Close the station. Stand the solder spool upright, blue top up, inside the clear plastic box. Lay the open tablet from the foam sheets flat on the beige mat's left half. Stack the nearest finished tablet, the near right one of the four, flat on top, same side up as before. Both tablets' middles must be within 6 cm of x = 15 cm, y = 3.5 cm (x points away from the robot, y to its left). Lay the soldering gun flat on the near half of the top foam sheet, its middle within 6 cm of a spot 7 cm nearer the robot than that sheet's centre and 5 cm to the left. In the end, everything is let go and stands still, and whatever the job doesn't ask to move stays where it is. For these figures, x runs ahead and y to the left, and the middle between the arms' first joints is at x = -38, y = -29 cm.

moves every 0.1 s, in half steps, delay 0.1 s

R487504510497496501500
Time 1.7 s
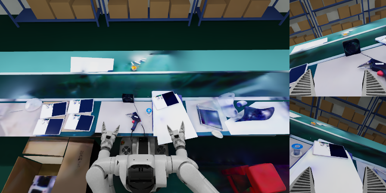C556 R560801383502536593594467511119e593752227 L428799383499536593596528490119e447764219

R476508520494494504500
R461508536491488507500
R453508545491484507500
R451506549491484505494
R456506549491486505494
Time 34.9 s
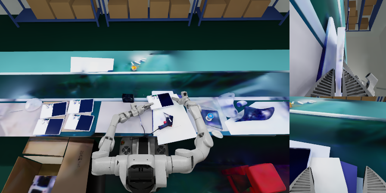C556 R584838476485564575598499520119e592777330 L518833450585517550514401509015e417784338

R494504498
R494504498
R494504498
R494504498
R494504498
R494504498
R494504498
R502496496 L503488499504500495490
R511488494 L503476499506500492490
R518464488 L498458490508498486490
R523440486 L492444482509498484490
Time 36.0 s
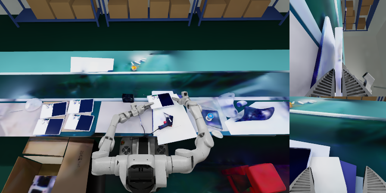C556 R584837475484565575598500521119e593776329 L519830450585512551511401506014e417784337

R525420482 L487442473508498486490
R522412479 L488450467506500490490
R518426484 L493476475502500494490
R516444487 L496494490
R511470494
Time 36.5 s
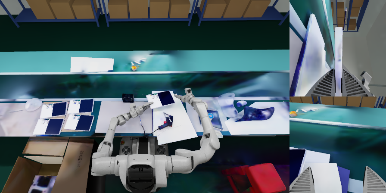C556 R587819471483565574598500521119e600771327 L517820445586503552503400501014e414789328

R509488499 L497494501
R506496502 L497494501
R506496502 L497494501
R507496503 L497496501
R506496502
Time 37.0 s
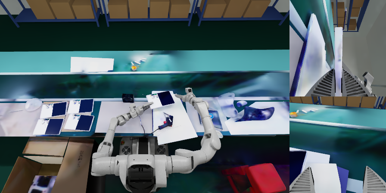C556 R588817470484565574598500521119e601770327 L517819444585503552503400501014e414789328

R506496502
R504496502
hold
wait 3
L492500482
L483500463
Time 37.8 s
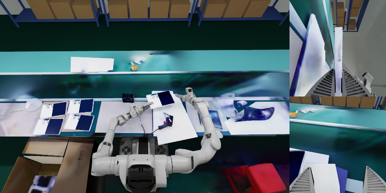C556 R589817470484565575598500521119e601769327 L517819444585502552502400501014e413790326

L471506429500496500490
L462508408
L452514397497494501490
L445516399497494501490
L428516409497492501490
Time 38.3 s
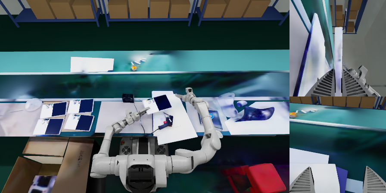C556 R589817470484565575598500521119e601769327 L507817427583501555501400500014e407795305

L409516423498492504490
L391514444498490504490
L383512458497490501490
L378512471497490501490
L374512475497490503490
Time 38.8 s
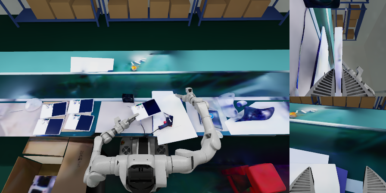C556 R589817470484565575598500521119e601769327 L480818413578502563502400501014e397792283

L371514476497490503490
L371514476497490503490
L371514476497490501490
L370514478497490501490
L370516478497490503490
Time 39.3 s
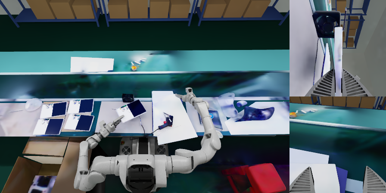C556 R589817470484565575598500521119e601769327 L446819409571502570502400501014e387783275

L370516480497490503490
L370516480497490503490
L367514481497488503490e458448506
L396526485493490506490e464454509
L424542490490494509490
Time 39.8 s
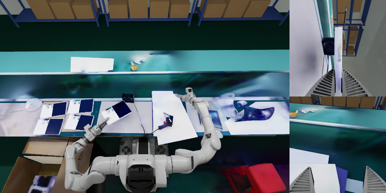C556 R589817470484565575598500521119e601769327 L414820405564504577503400503014e378773275

L464556493486498512490
L488564497484500513490
L503548499486500512507
L502528501489500511500
L500522500482500516534e488476486
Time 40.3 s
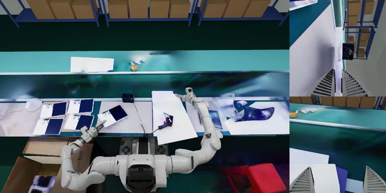C556 R589817470484565575598500521119e601769327 L407831404562518577511402514014e375769276

L499526497474500521533e484466480
L496518490476502520535
L492516482480502518519
L495514487489500511509
L499512493496500505500
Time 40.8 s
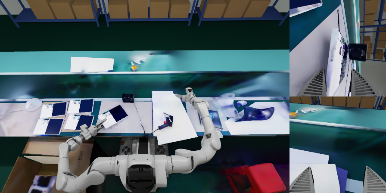C556 R589817470484565575598500521119e601769327 L406833403558538572524407530061e373763272

L497510497
L497510497
L499510497
L499510497
L498506499
L499504497
L501504498
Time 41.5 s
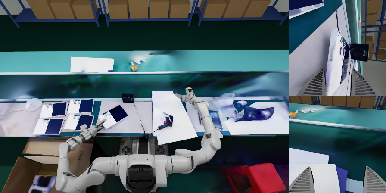C556 R589817470484565575598500521119e601769327 L406834402557539572525408531062e372762272

hold
hold
hold
L490500487
L480500474
L471500462
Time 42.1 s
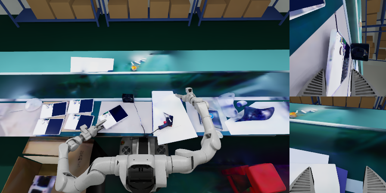C556 R589817470484565575598500521119e601769327 L405834401557540572525408530062e372762271

L467502454
L472476462495494502506
L480450474491486505506
L488432486489482506511e501450429
L487432490486480507508e501444435
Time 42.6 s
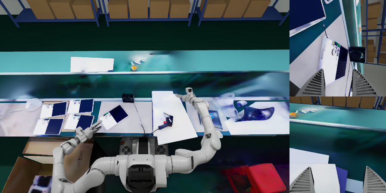C556 R589817470484565575598500521119e601769327 L398826395551542575525409534069e372757262

L458454523484472506515
L431478556483464504512
L408486585486460503517
L401486597488460504512
L400488604488460504517
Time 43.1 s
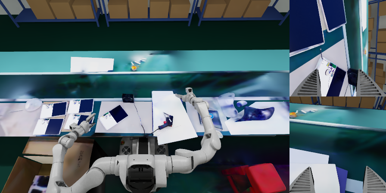C556 R589817470484565575598500521119e601769327 L382818407527555579516416552092e371749259

L401484606488460504512
L400480605488460504517
L396478604490460504512e486494607
L408484585487470505510e492492603
L420482573488480504505
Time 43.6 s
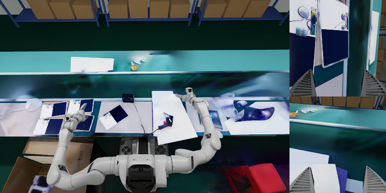C556 R589817470484565575598500521119e601769327 L359820429499566575498425566116e366748280

L436488554488490502500
L447490539488496502500
L460492529489500500500e504506552
L465490527494500500500e507518544
L478496526494500498500
